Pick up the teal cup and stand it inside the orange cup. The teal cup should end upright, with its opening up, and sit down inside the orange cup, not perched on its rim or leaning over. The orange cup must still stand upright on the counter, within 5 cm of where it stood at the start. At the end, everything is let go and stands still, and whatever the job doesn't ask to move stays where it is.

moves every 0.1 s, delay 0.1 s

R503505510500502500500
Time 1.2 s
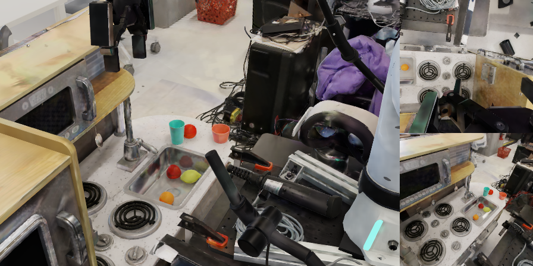C534 R474582418503597477467479408088e589498409

R507509521501505500500
R513518539502511499500
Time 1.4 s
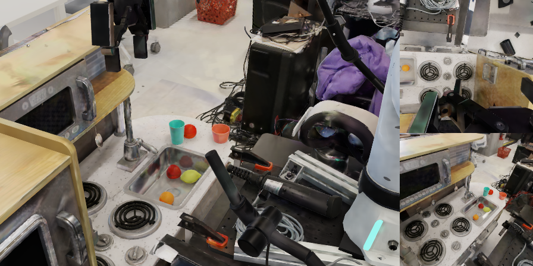C534 R475583421503597477465480409088e589498410

R516522548503515499500
R516526554504519499500
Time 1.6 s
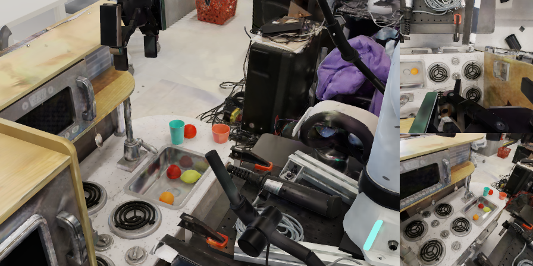C534 R478587430502598478456481412088e590498410

R515528555504522498500
R513528553504524497500
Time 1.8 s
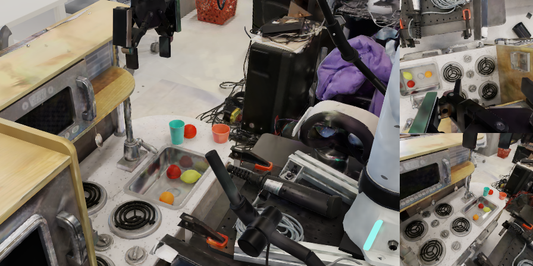C534 R481593442500598481442484420088e590498411

R510529553504525497500
R508530551504524497500
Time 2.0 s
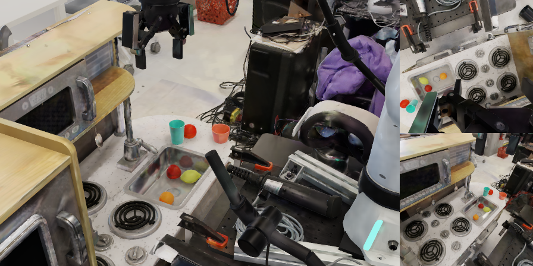C534 R484598451499598483431487429088e589498412

R508530550503524497500
R507532552504524497500
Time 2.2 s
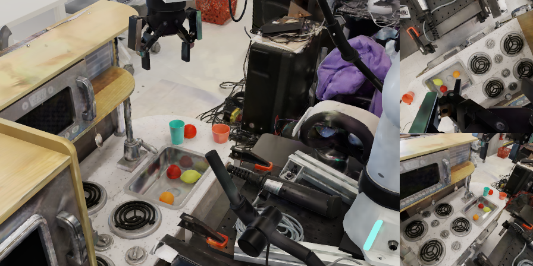C534 R486606465498599486416491447088e584498415

R506533554506524497500
R504535553509522498500
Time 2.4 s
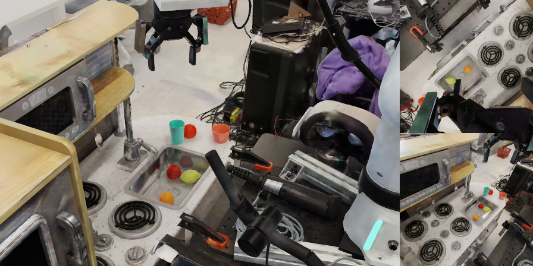C534 R488612476498599490407495463088e579499419

R502536552510520499500
R501537552510515499500
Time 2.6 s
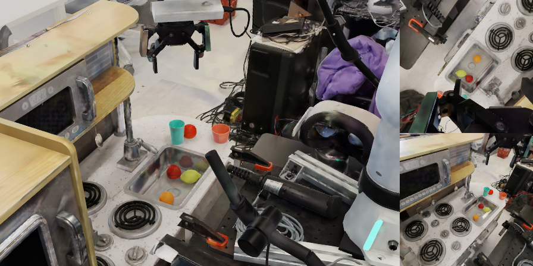C534 R489618485499600494403497475088e575500423

R500539552511510499500
R498540552512505500500
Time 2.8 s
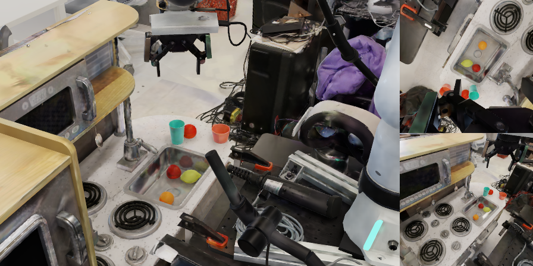C534 R489628498499600504401500489088e568502430

R497542550512501501500
R496543549511500501500
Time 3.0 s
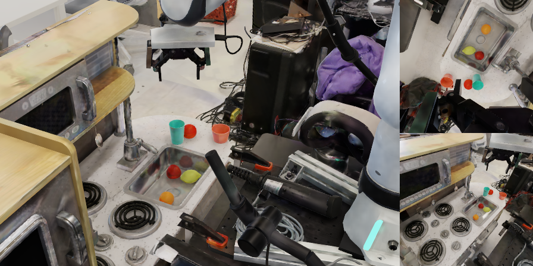C534 R489637509499599513400500491088e562506436

R495544549511500501500
R492545546512500501500
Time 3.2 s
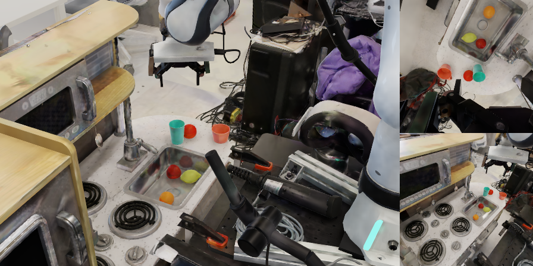C534 R489646519498598520400500491088e555512442

R491546544512500501500
R491549542510500501500
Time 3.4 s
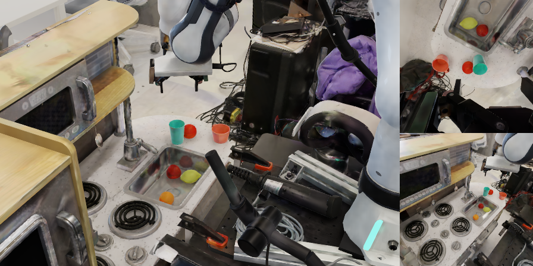C534 R487656529497596528400500491088e547519447

R491550542509500501500
R492549538507500501500
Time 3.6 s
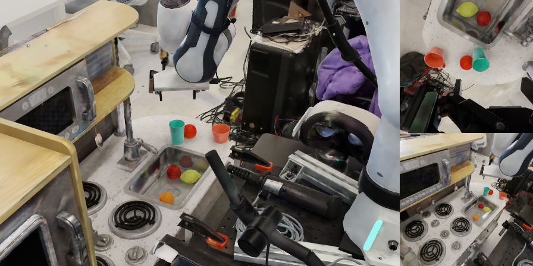C534 R486664535497594533400500491088e541526451

R491548532505500500500
R494535522
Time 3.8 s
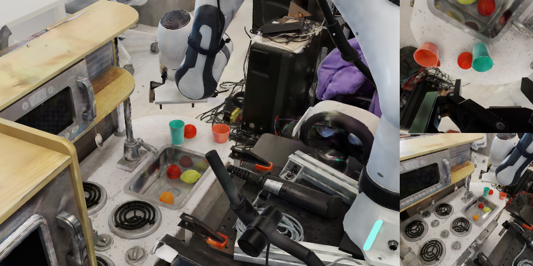C534 R485678544496592539400500491088e533540456

R496523516
R498508506
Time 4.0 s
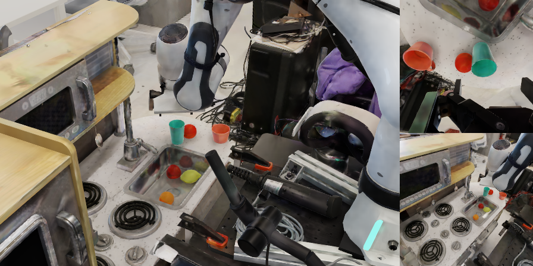C534 R484685548497592540400501491088e530547458

R498501502
R498499500
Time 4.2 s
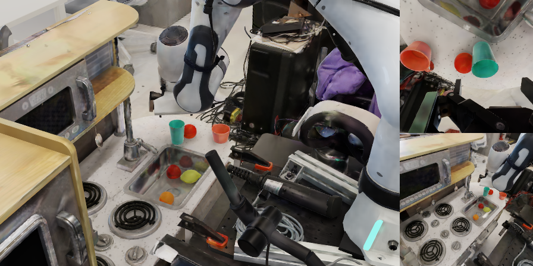C534 R483687549497592540400500491088e530549459

hold
hold
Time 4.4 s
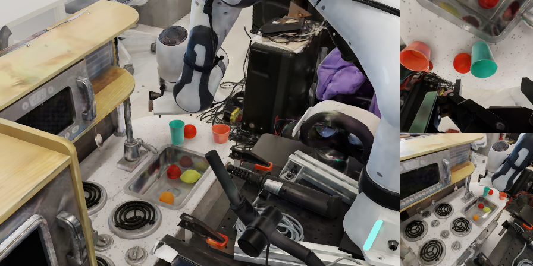C534 R483686549497592540400500491088e530549459

hold
hold
R502510500500500500481
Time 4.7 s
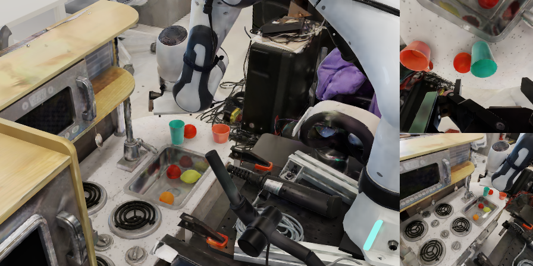C534 R483686549497592540400500491088e530549459

R504521501500500500481
R502528506500500501483
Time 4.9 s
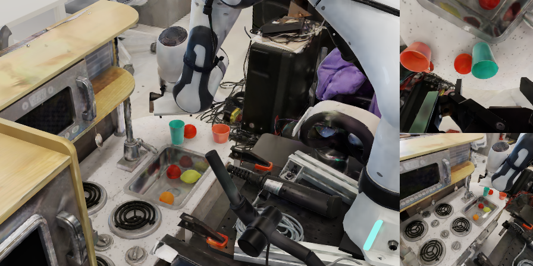C534 R484689549497592540400501491081e530550460

R499527512501500501493
R497518511
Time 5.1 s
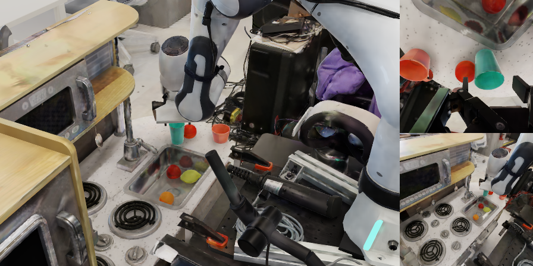C534 R485695550497592540400500491069e529555461

R497514507
R498507503
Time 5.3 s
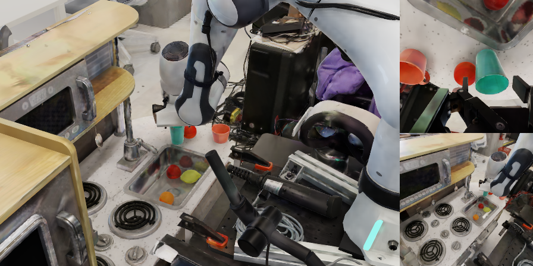C534 R484698552497591540400500491069e529559463

R500502502
R500500501
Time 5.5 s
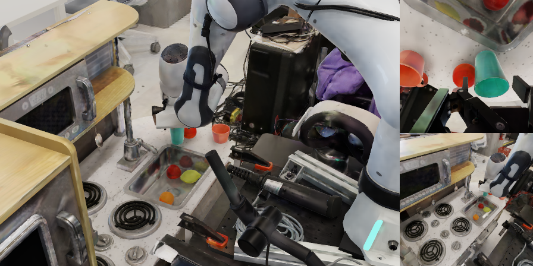C534 R484699553497592540400500491069e528561463

hold
hold
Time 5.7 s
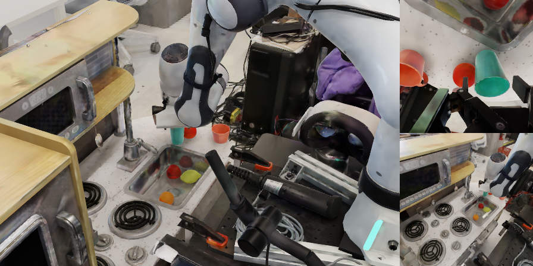C534 R484699553497591540400500491069e529561463

R500500500500500500460
R500500500500500500460
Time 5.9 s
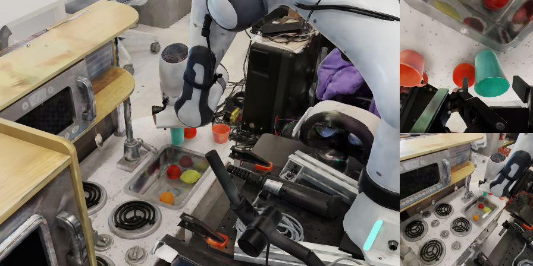C534 R484699553497591540400500491067e529561463

R500500500500500500460
R500500500500500500460
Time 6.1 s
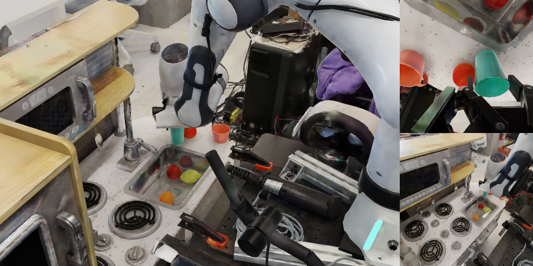C534 R484699553497591540400500491053e529561463

R501493497500500500460
R501485494500500500460
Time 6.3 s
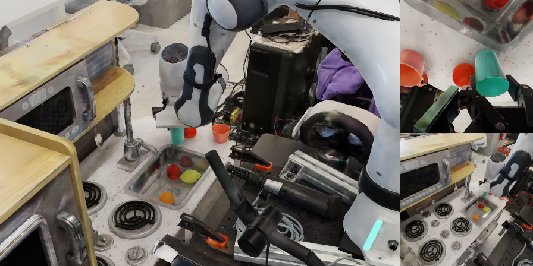C534 R484699553496591540400500491049e529560463

R510467490500501500460
R519456487500503500490
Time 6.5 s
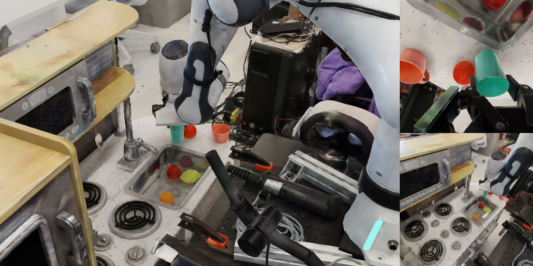C534 R484695551496592540400500491049e529556462

R541459495500505500490
R554469505500506500490
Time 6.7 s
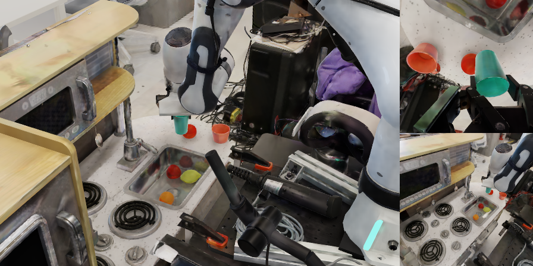C534 R490685550498592540400500494049e531547459

R560491515500505500490
R556505516500503500490
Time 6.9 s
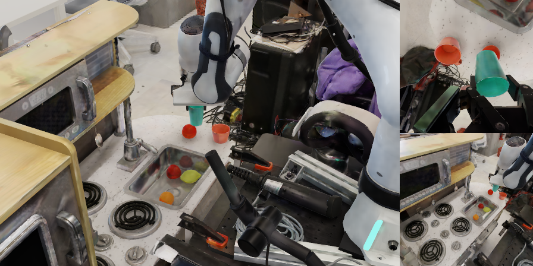C534 R499681551500592540400500498049e534541459

R538512510
R523512504
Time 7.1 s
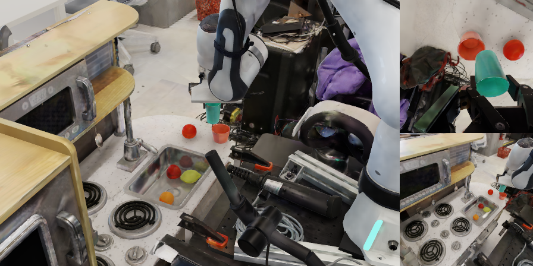C534 R513682555501592540400501501049e539540463

R507506500
R501501500
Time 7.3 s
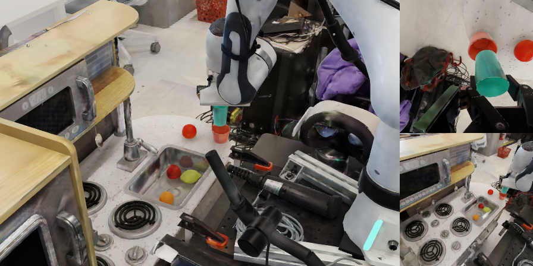C534 R517684555501592540400500501049e539542465

R500499501
hold
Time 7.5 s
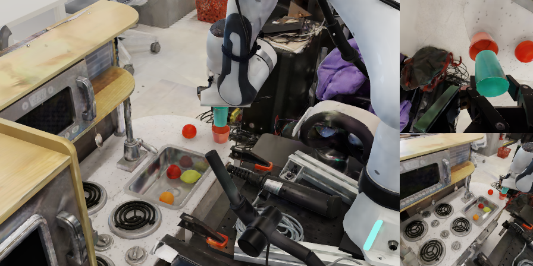C534 R517684555501592540400500501049e539542465

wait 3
R501508500
R502516499
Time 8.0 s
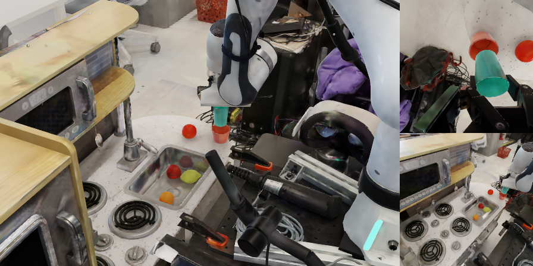C534 R517684555501592540400501501049e539542465

R501526500
R500528501
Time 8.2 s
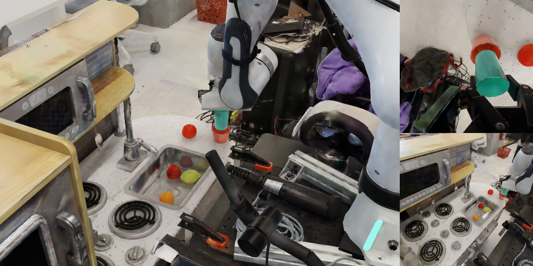C534 R518688555501592540400501501049e538545466

R499521502
R499513502
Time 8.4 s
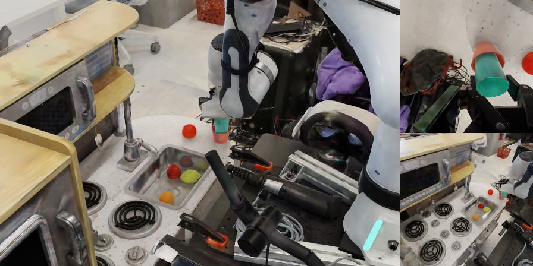C534 R518694555501592540400501501049e536550467

R499508502
R499508502
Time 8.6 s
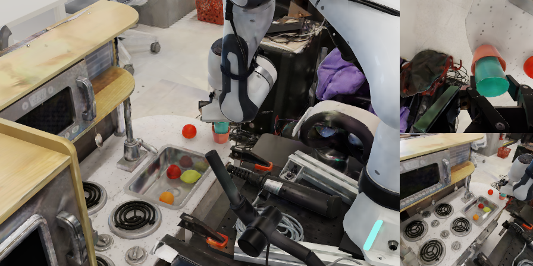C534 R518696555501592540400501501049e536552467

R499507501
R499503501
